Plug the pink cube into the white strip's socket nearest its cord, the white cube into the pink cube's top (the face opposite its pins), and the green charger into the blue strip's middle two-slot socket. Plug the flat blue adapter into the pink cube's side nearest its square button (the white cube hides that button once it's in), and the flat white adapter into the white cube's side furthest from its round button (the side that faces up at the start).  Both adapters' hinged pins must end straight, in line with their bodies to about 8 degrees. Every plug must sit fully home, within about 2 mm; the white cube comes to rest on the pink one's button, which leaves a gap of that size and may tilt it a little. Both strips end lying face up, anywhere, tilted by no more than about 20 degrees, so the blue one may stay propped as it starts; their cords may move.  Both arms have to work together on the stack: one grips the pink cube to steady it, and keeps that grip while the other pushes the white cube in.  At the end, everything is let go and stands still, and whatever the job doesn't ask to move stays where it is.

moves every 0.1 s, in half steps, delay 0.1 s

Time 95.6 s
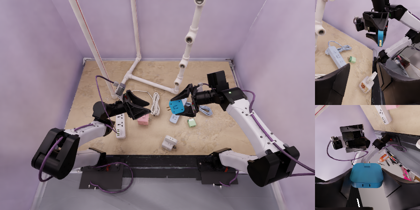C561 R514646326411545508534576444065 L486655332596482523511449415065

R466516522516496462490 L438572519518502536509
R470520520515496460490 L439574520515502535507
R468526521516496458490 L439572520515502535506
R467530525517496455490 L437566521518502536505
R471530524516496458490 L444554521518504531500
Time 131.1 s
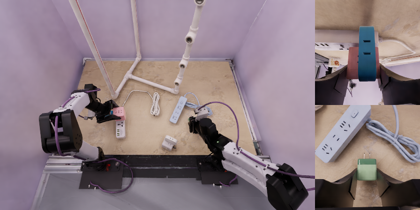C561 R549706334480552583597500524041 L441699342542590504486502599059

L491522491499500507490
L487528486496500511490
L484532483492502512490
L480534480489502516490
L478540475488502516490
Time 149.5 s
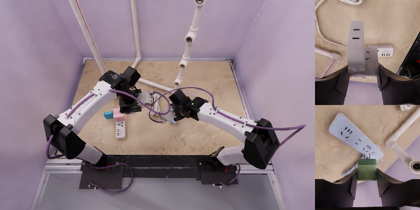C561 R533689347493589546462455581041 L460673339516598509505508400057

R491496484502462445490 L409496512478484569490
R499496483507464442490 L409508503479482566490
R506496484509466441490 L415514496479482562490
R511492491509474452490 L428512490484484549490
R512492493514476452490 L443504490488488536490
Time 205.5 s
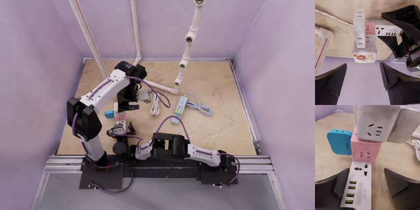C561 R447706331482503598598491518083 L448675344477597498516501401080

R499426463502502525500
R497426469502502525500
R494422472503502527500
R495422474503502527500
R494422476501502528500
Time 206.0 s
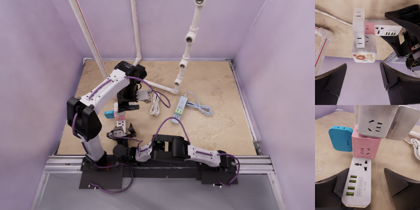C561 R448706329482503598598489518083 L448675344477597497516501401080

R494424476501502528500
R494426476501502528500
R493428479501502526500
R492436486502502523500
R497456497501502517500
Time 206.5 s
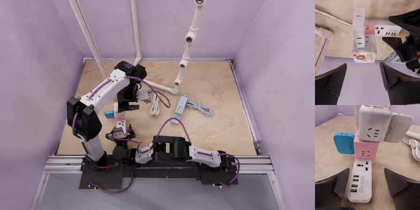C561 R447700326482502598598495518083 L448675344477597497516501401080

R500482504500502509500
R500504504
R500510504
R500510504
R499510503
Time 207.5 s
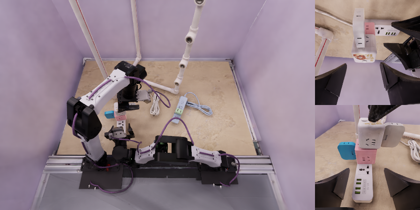C561 R447696326484501599599501516083 L448675344477597497516501401080

hold
hold
hold
hold
hold
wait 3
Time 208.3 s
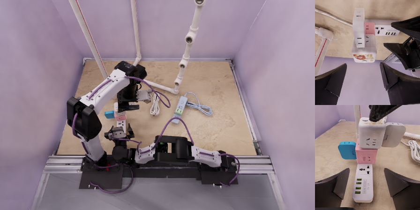C561 R447696326483501599599501517083 L448675344477597497516501401080

hold
hold
hold
hold
hold
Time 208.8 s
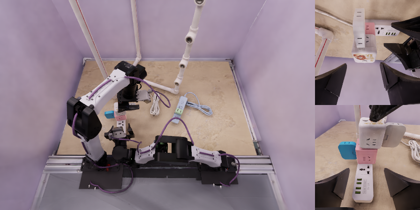C561 R447696326483501599599501517083 L448675344477597498516501401080

hold
hold
hold
hold
hold
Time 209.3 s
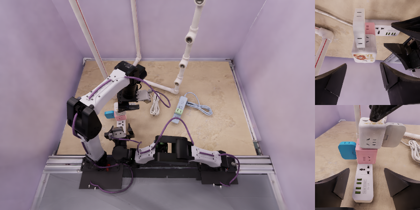C561 R447696326483501599599501517083 L448675344477597498516501401080

done
